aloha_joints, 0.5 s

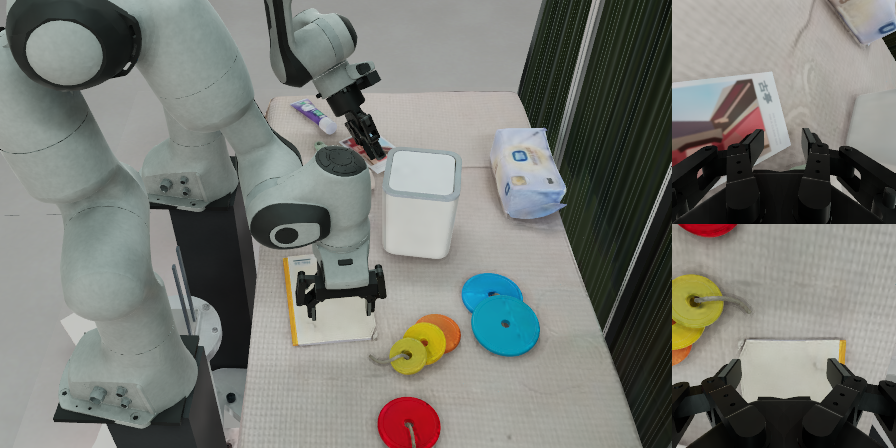R joints 13 -9 4 -170 2 161 52, 309 -156 70, 0 0 -100, -99 -15 0, 85. L joints 24 9 1 -158 -100 142 48, 369 327 32, 51 -44 -74, 28 -73 62, 40. Camera 338 -904 1002, -3 72 -70, 100 4 -1
[0.412, 0.164, 0.025, -2.760, -1.737, 2.470, 0.834, 0.47, 0.233, -0.153, 0.075, -2.964, 0.044, 2.806, 0.901, 1.00]

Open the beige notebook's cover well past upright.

[0.472, 0.267, 0.093, -2.588, -1.535, 2.422, 0.721, 0.47, 0.233, -0.154, 0.075, -2.964, 0.044, 2.806, 0.901, 1.00]
